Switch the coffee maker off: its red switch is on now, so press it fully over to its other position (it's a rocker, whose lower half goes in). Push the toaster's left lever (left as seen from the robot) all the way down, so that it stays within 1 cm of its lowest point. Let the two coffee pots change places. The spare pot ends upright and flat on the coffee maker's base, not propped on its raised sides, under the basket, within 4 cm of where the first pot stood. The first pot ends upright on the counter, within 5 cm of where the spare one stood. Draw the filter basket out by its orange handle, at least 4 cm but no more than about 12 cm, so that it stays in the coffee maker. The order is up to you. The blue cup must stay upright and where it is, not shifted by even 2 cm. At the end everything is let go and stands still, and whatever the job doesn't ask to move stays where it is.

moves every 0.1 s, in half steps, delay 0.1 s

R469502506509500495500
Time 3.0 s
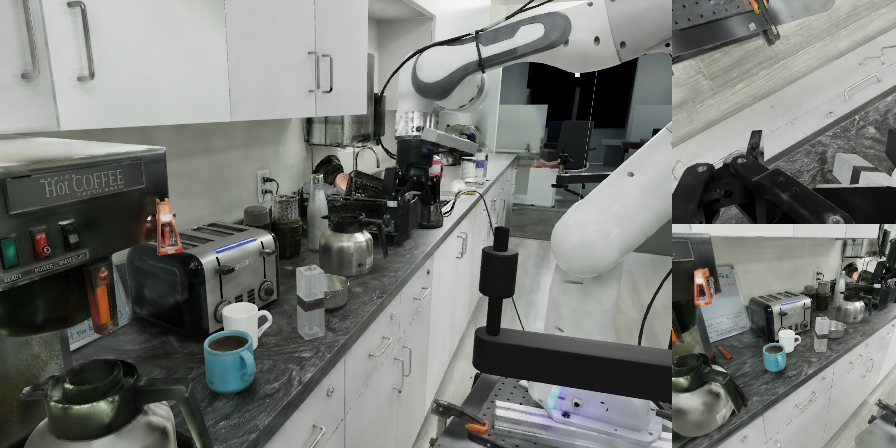C514 R535564475494596473424478439089e635483425

R438506512518500488500
R397508521534500486500
R367508525544500484500
R337506523550496489489
R319504520555494493489
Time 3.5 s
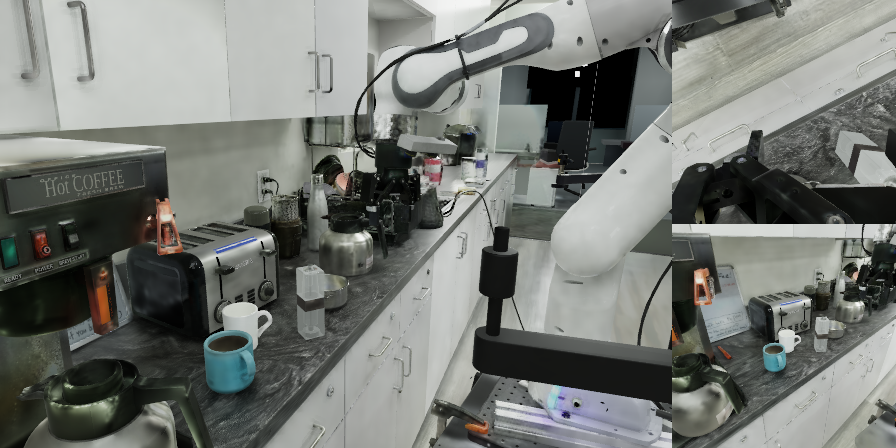C514 R520566477499600493424495436085e626480428

R305504513553494503480
R298504508550494511488
R296504503546494520474
R294502502541494526483
R300498498535494535465
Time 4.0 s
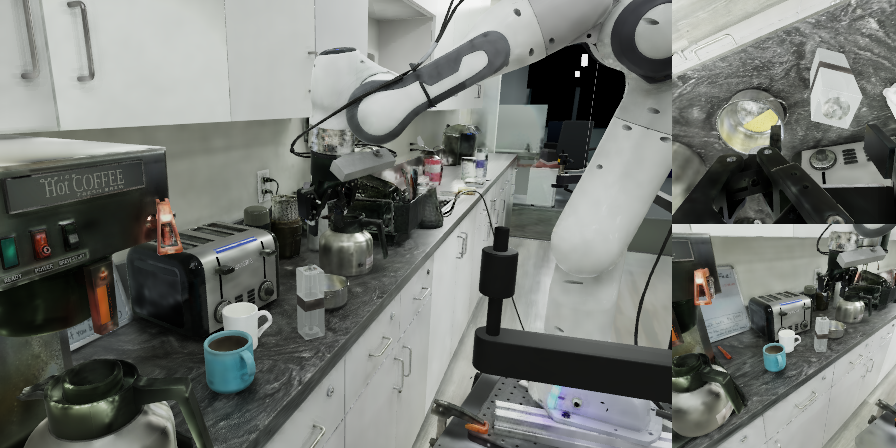C514 R485568477490596528427512433053e606477435

R304494494530496541476
R323490491523496543467
R340490487518496543477
R368490487514496539476
R388492486510496533486
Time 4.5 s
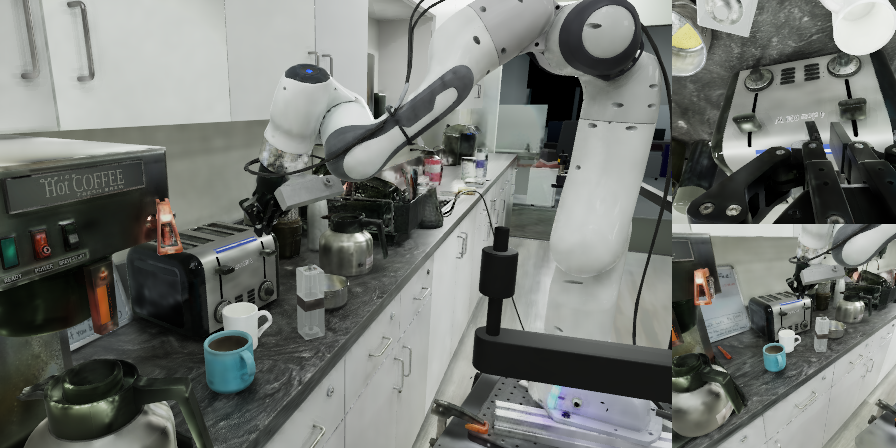C514 R455567474466584543428505431010e591478444

R425492492506498522490
R453492497503500512500
R472490499501500507500
R481488498
R486488498
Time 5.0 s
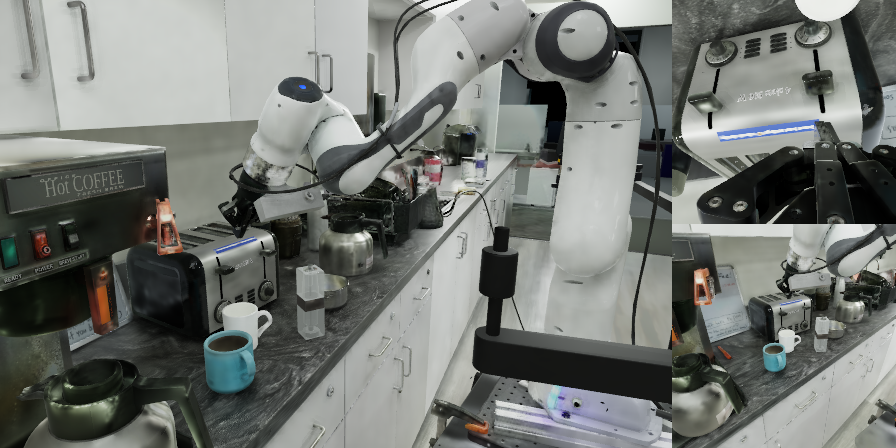C514 R447568474459580544428501431000e586480447

R487490499
R491492500
R493496501
hold
hold
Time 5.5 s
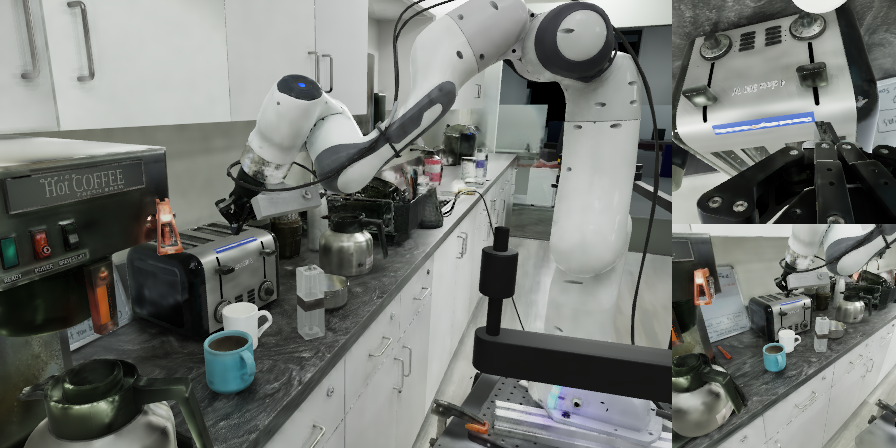C514 R445566473457579544428500431000e585480448

hold
hold
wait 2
R485524509
R468546519497500501500
R458570526
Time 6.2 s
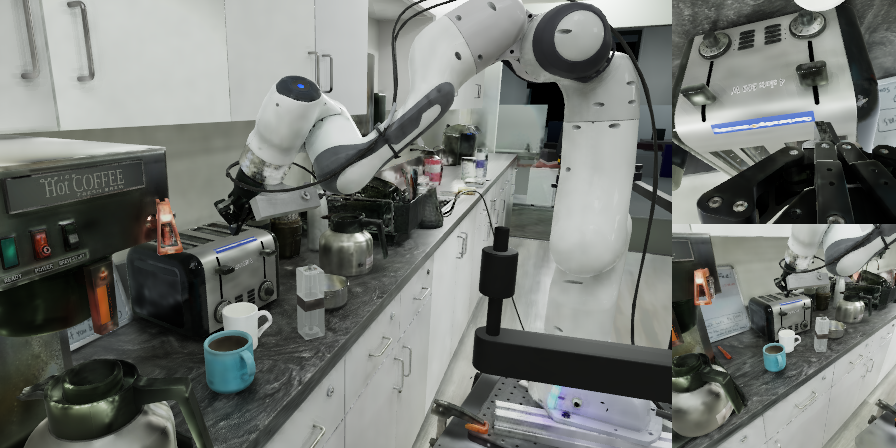C514 R444568474457578545428500431000e583481450

R453586532497498501500
R458596532
R467600527
R476596516
R484590506
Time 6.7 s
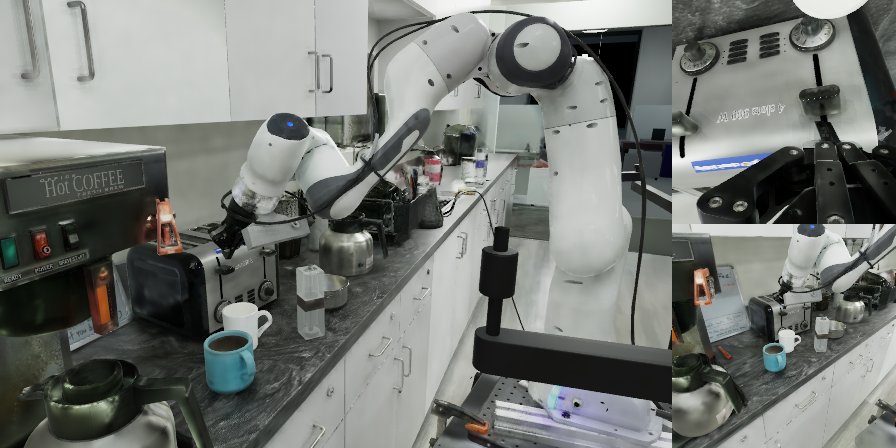C514 R439585480457579544428499430000e573486457

R489578500
R493572497
R495566496
R495564496
R500564496
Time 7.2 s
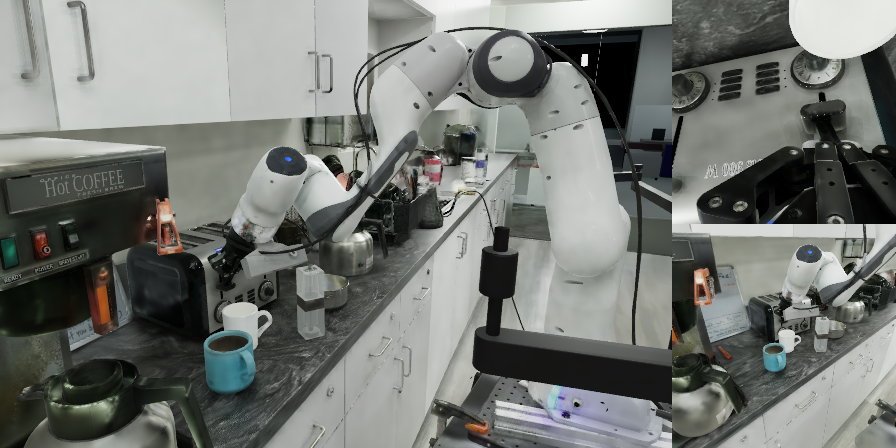C514 R437596481456578544429499430000e567490460

R504574495
R507574494498500495500
R509568495496498494500
R509558495496500494500
R503536497
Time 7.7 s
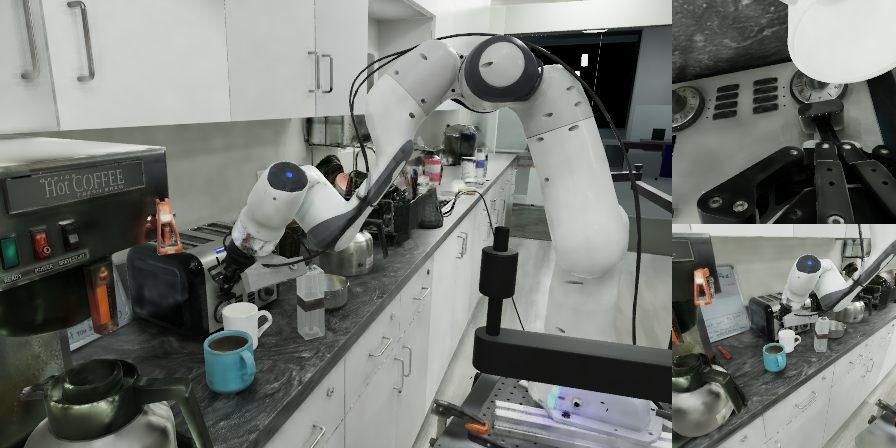C514 R437601481455578545429499430000e565492461

R500500500500500500500
hold
R503500499
hold
R518474493501500498500
R535450485502500496500
R560428491500508491500
R586414502499518487500
R626414535498536480500
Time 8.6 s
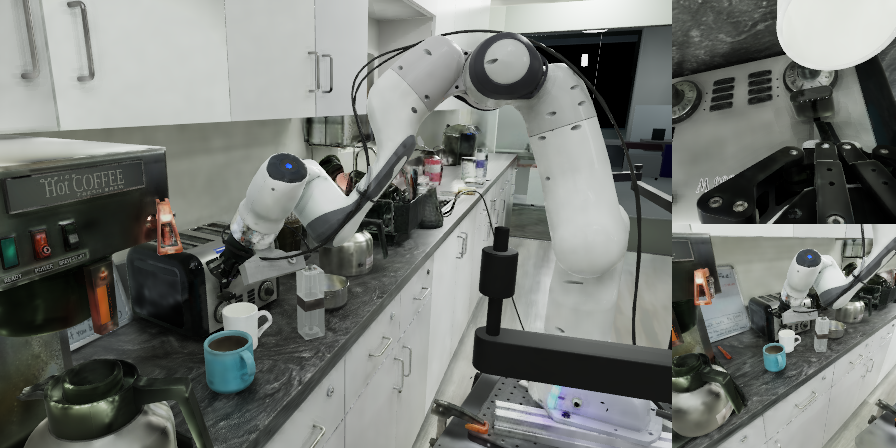C514 R438595479457579544427497432000e569489459

R657420560498552475500
R677434585496556479500
R682444599496556483500
R680462617497552492500
R675476628498546499500
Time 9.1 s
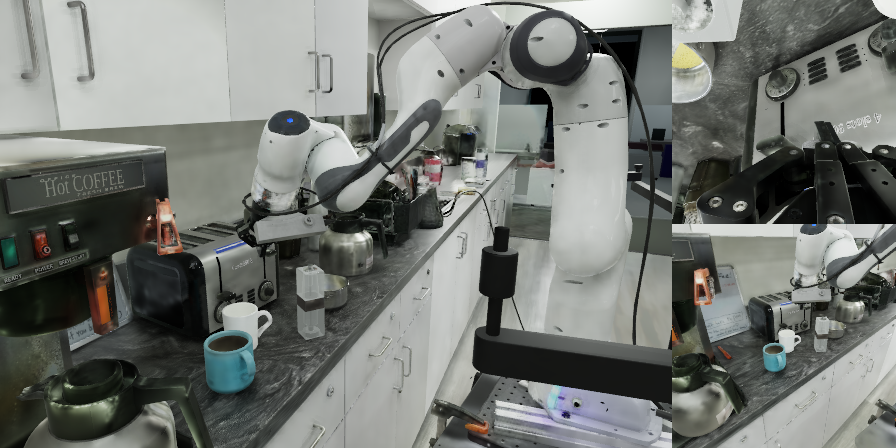C514 R461582495479583551408502460000e582482453

R666490635501542507500
R657500636501540513500
R647508634506540516514
R644510636511540514506
R641514637519542506515
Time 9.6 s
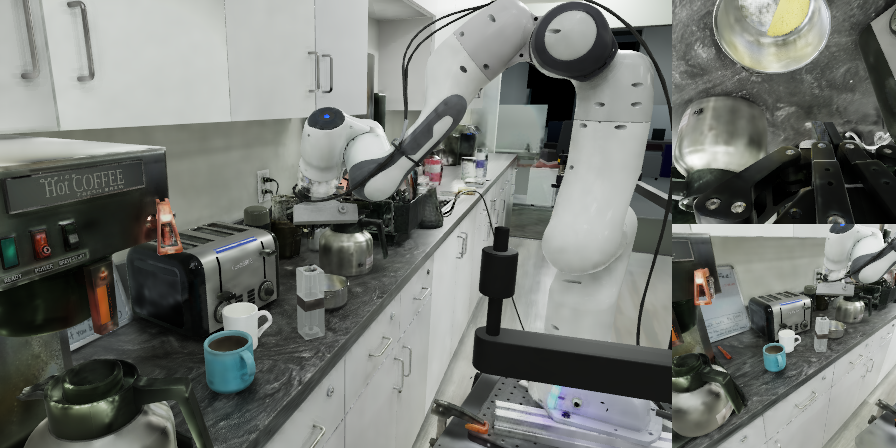C514 R486582525490581558401497486012e592479451

R638516639524542500507
R632514629529542489523
R628514621530542480514
R608516597527538479522
R587514581522532479511
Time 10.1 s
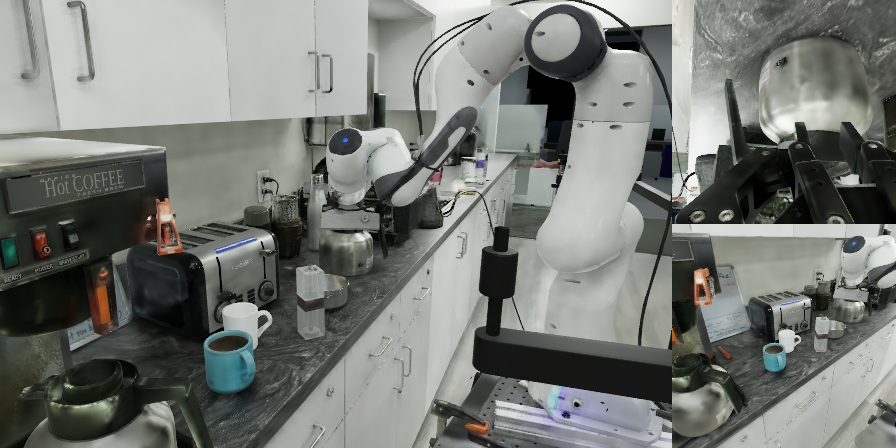C514 R510585550511569572401503512033e592479455

R553508554515520485508
R528504530508512491500
R514498513504506495500
R510494507502506496500
R511494505502504496500
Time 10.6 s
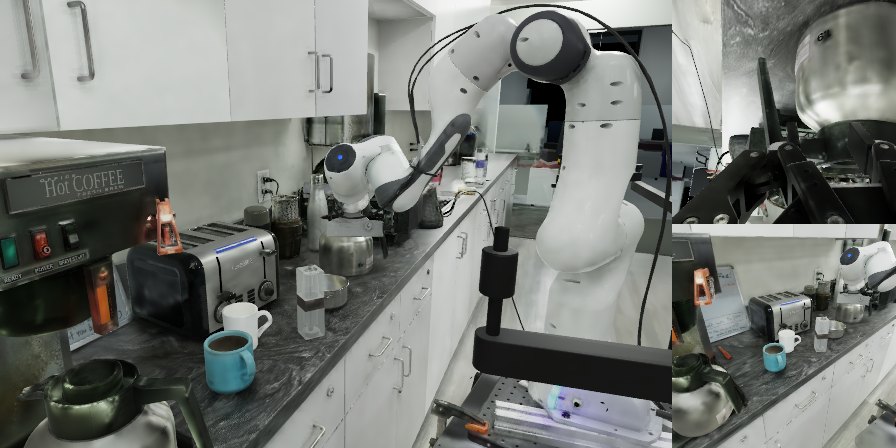C514 R515587557519564574402507519041e590480459

R512494503502504496500
R511498500
R507500499
R503500497
R500500496
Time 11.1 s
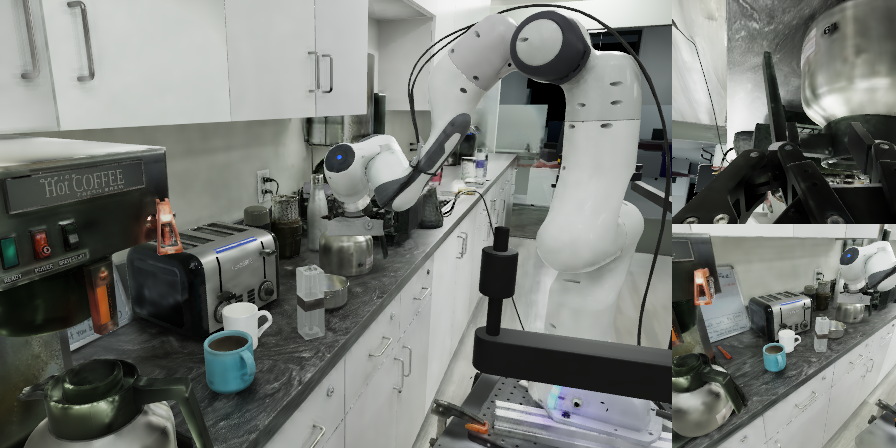C514 R517586557521563575402508521041e590480459

R500500496
hold
hold
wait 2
R509520508495510496500
R519540517492520494500
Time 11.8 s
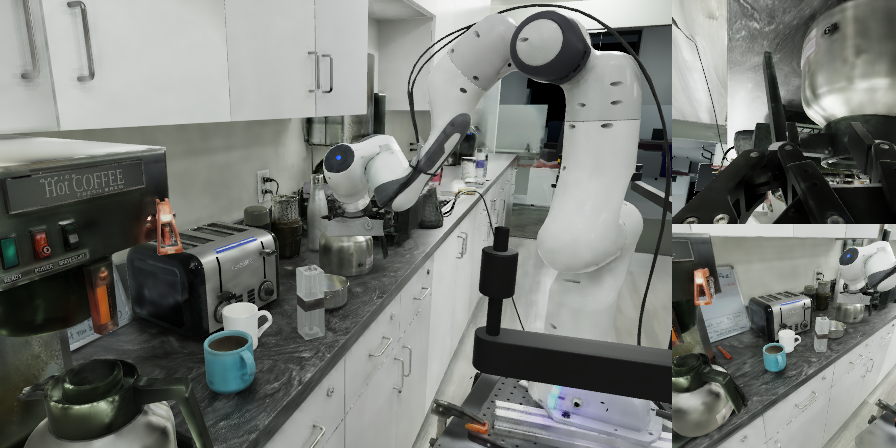C514 R517586557522563574403508522041e589481460

R531558524489528491500
R536568529487530490500
R538566534486528492500
R535560535488526493500
R530546541491518496500
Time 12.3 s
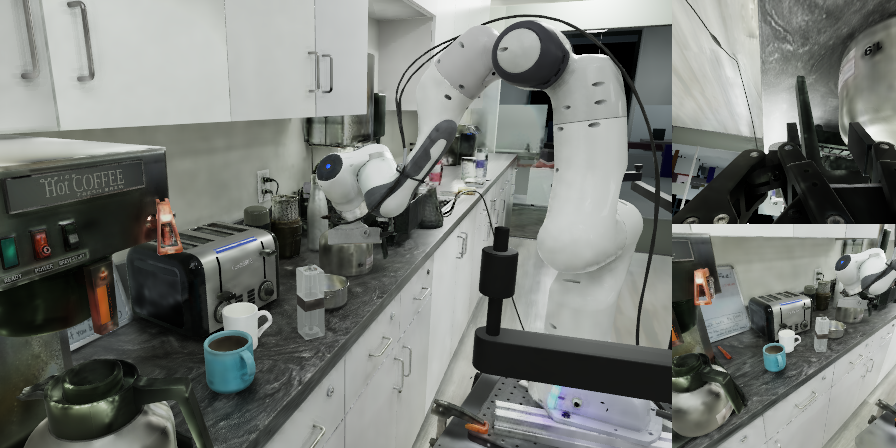C514 R526597561538566564409516538041e584484466

R524534545494510498500
R521524548496504498500
R521516548
R520512550
R518512554
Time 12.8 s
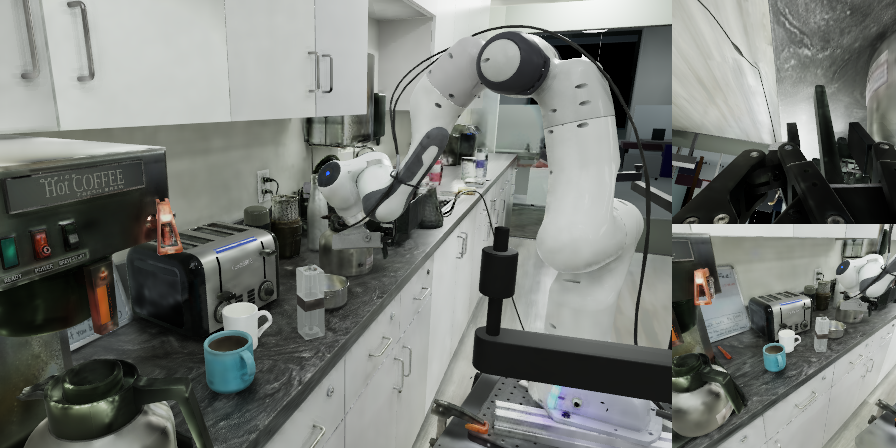C514 R532601567544567560412519544041e582487472

R510510543
R501508533499494502500
R493506521499494502460
R488504517501494503460
R489504515501494503463
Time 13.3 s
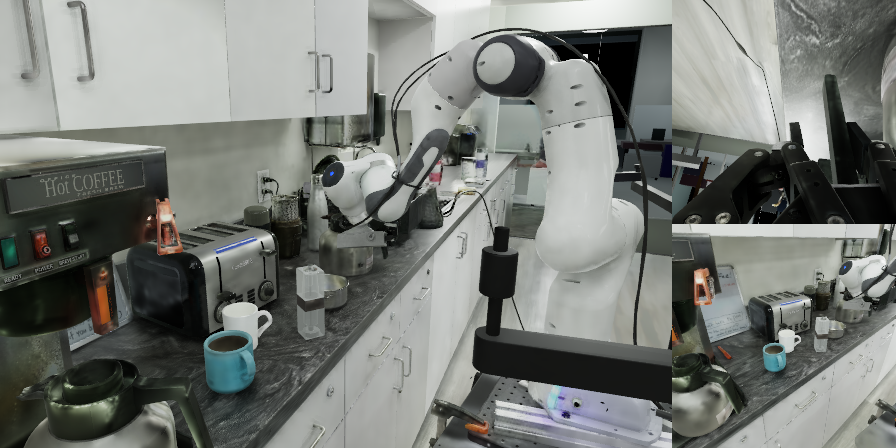C514 R534602571545567559413519545027e582487473

R492504514499494502474
R496504509499494502484
R496504509499496502487
R495504507500498504487
R497504503500500504487
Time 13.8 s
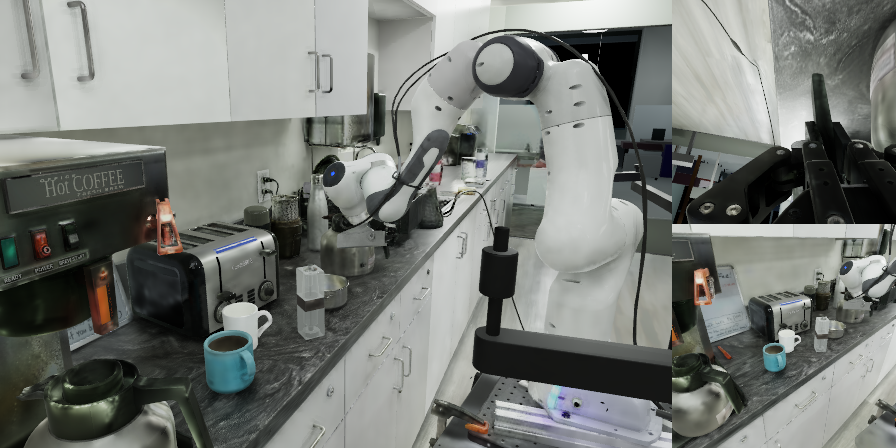C514 R533602573543567561411519542014e582488474

R496502500
R494502498
R495502496
R495502496
R495482496
R497462497
R497462497
R497462497
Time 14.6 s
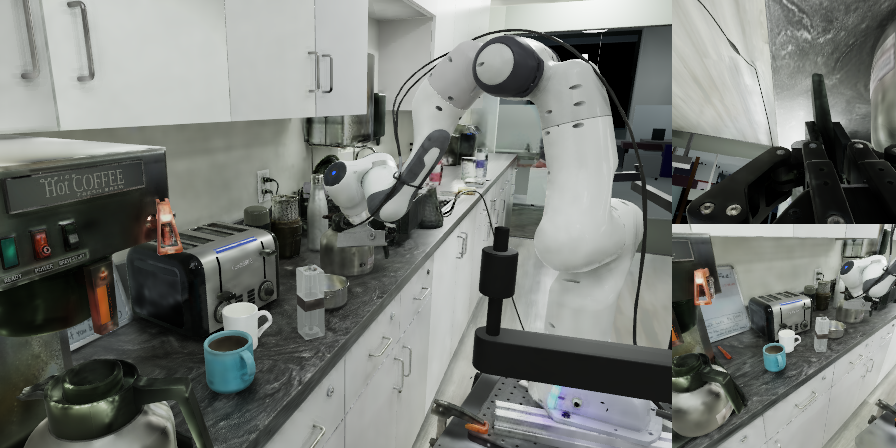C514 R533602573542567561411518542014e582487474

R500462496
R500462496
R500462496
R502462496
R501462498
R504466502
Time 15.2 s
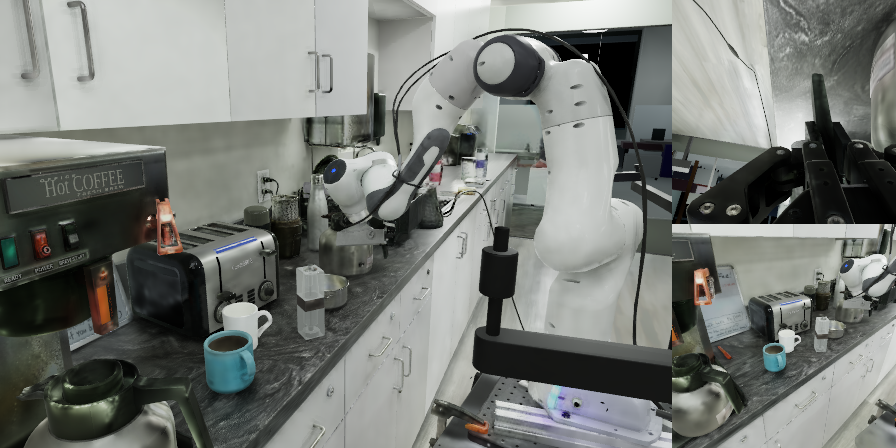C514 R532601572542569560411518542014e582487474

R506472501
R507484499
R510496498
R511502496
R508506497
